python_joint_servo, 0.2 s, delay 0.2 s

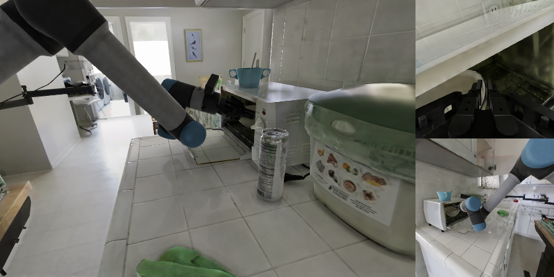R joints -174 -34 85 -209 -129 32, 812 59 128, 78 -56 -29, -63 -72 -29, 6. Camera 411 -460 305, 40 84 -37, 90 -44 -4
arm.servo_j([-3.042, -0.590, 1.480, -3.649, -2.257, 0.563])
arm.gripper.move(0.006)

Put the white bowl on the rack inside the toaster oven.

arm.servo_j([-3.043, -0.589, 1.480, -3.650, -2.253, 0.561])
arm.gripper.move(0.031)
